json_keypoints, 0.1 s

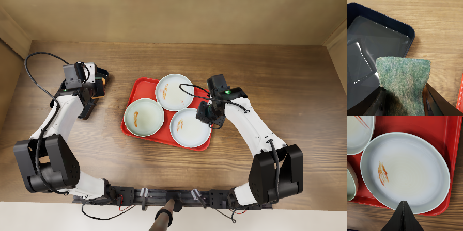R 304 -114 107, 3 28 -96, -29 -92 -27, 0. L 437 331 126, 60 8 -80, 13 -99 0, 40. Camera 50 -14 874, 33 2 -94, 3 -100 -1
{"right": {"points": [300.5, -147.3, 222.2, 307.2, -104.9, 109.7, 301.3, -123.3, 104.3]}, "left": {"points": [365.4, 321.6, 222.2, 441.0, 301.2, 126.4, 433.2, 361.2, 126.5]}}

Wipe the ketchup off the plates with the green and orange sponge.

{"right": {"points": [308.9, -146.1, 234.2, 319.0, -98.0, 124.3, 314.4, -116.3, 117.7]}, "left": {"points": [351.4, 294.9, 243.1, 427.0, 283.9, 150.1, 427.4, 303.9, 150.1]}}
